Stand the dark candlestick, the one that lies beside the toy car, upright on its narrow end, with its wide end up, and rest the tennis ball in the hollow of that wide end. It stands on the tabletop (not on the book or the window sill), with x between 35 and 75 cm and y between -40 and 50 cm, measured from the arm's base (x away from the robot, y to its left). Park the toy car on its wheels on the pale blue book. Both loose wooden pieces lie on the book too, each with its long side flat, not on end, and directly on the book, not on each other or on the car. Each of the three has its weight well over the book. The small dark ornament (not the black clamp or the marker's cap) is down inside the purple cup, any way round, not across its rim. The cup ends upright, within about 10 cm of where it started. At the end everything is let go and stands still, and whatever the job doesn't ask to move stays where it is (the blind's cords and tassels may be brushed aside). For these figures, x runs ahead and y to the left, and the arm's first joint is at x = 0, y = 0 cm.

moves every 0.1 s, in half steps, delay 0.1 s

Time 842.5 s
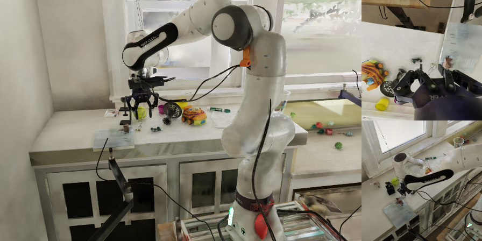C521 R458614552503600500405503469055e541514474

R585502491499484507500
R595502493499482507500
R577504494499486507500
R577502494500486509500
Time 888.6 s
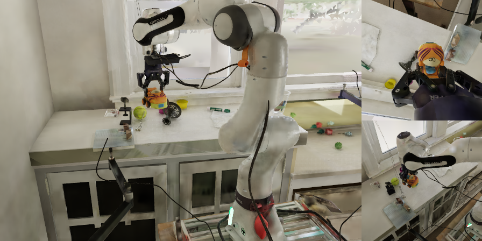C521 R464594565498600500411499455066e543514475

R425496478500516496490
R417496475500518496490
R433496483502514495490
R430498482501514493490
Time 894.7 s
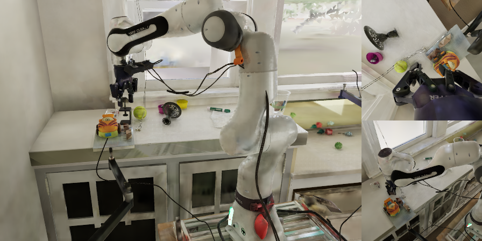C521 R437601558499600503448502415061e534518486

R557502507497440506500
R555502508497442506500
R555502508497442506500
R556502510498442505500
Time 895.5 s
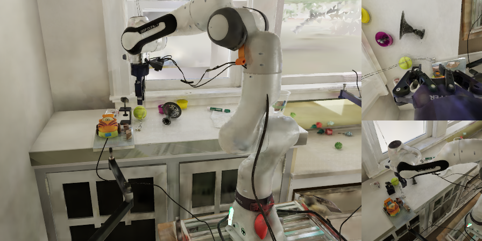C521 R452601565497600501504501400061e539516482

R552502510498440508500
R552502510497442506500
R550504511495442507500
R549504509495442507500
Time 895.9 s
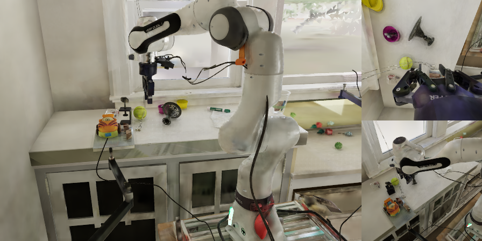C521 R460601569496600499533500405061e541515481

R549506509495440507500
R550506507495440507500
R549506505495440507500
R549506505494440506500
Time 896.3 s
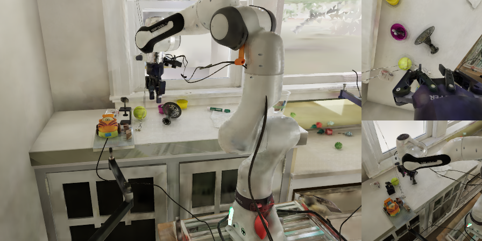C521 R467602573496600497558500419061e542515481

R548510503494440506500
R546512504492440507500
R542516502491444505500
R536518498491450505500
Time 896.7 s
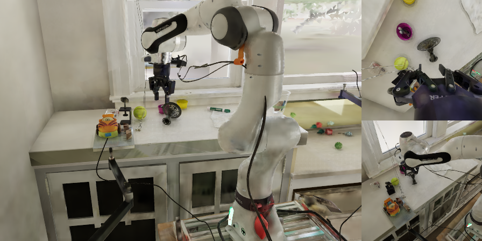C521 R474604576497600496579500439061e543515481

R529518495491458505500
R517516490491470505500
R513514490491476505500
R511514491493478504500
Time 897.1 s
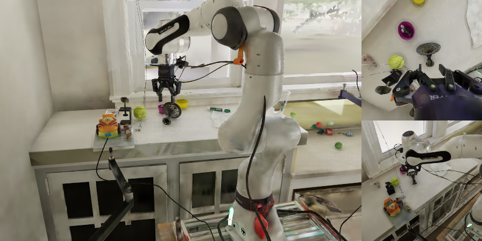C521 R479606578498600494589499455061e544515482

R512516493493476504500
R514516497493476504500
R515518498493476504500
R512516500493480504500
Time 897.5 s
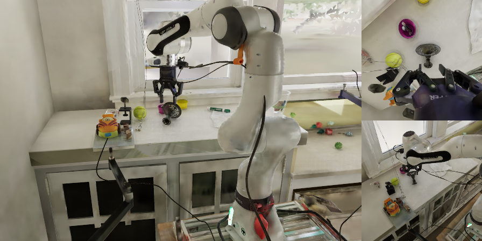C521 R481607578498600493594499465061e544515482

R508514498493486504500
R503510496493490504500
R502508495495494503500
R499506494495496503500
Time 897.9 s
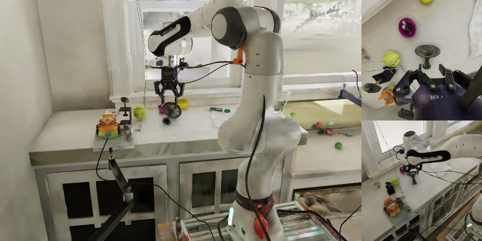C521 R482608578498600492595499470061e544515483

R499506494495496503500
R499506494495496503500
R498504492495498503500
R496502493
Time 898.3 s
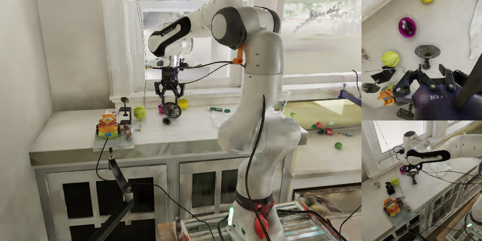C521 R483609578498600491596499472061e544515483

R494498494
R495498496
R496496497
hold
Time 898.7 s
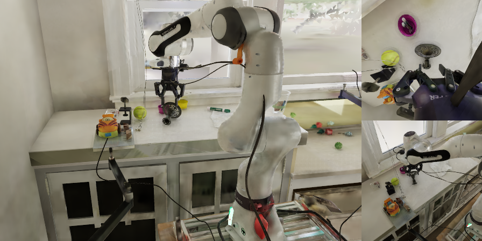C521 R482609578497599490596500472061e544515483

hold
hold
hold
hold
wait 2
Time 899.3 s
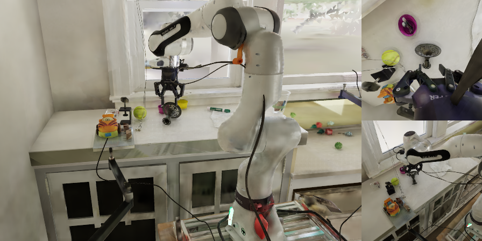C521 R482609578497599489596500472061e544515483

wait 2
R498528497
R495554496
R492576493
R489590497
R488582500
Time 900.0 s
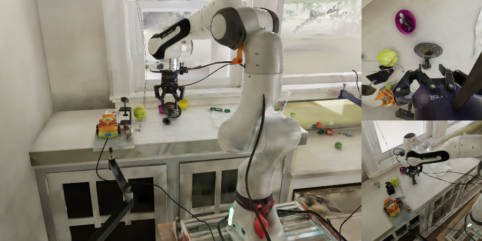C521 R482614576498599488596499472061e544516485

R489566501
R492546502507500501500
R493532504507500501500
R496524505509500500500
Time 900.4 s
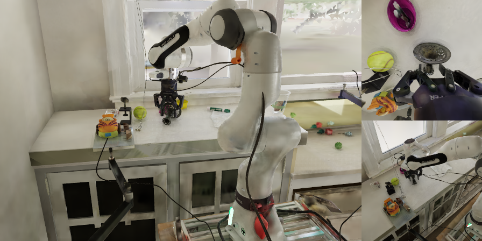C521 R481622576497599486596499472061e543517488

R496520505508500498500
R496516505506500499460
R496514505506500499460
R497514506506500499460
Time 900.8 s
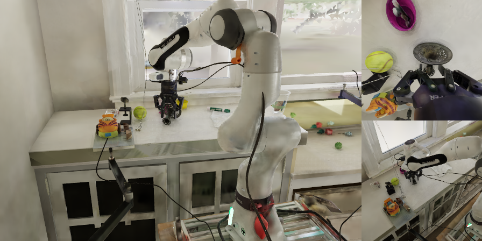C521 R481623575497599487596500473052e543517488

R497514506506500499460
R498512505506500499463
R500508504505500497473
R502508503503500498476
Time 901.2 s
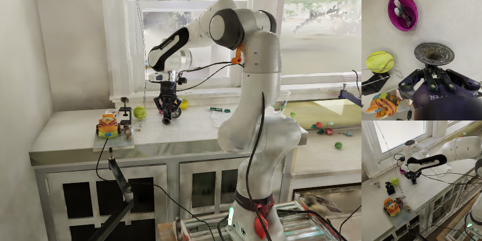C521 R480624576496599488596501473024e543517488

R504508503503500498476
R505508502503502498476
R505508502
R507508501
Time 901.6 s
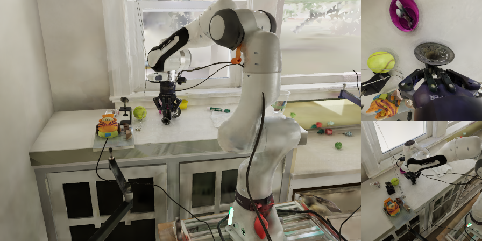C521 R479624576496599490596501472024e543517487

R507508501
R506508499
R506488499
R506466499
R506440499
R506412499
R508418498
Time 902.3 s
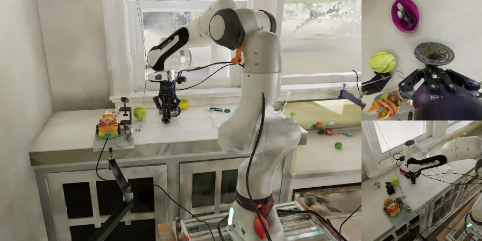C521 R479622577496600491596501472024e543517487

R509436492
R509458491
R508474489495500498490
R506480490493500499490
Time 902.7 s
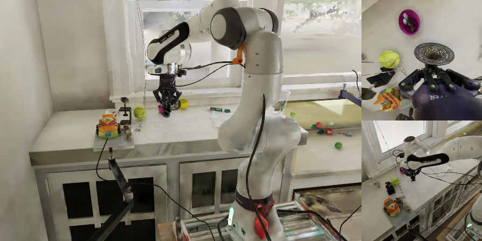C521 R479616577497600493596501472024e543516484

R506480490493500499490
R503480494
R500484496
R497490495
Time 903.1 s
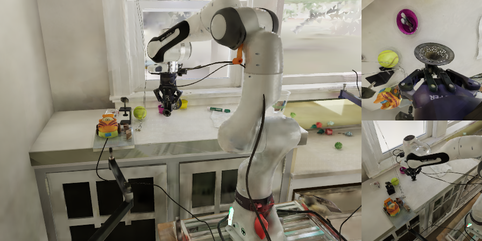C521 R481614577498600491596499472024e543516484

R497496495
R498500497
hold
hold
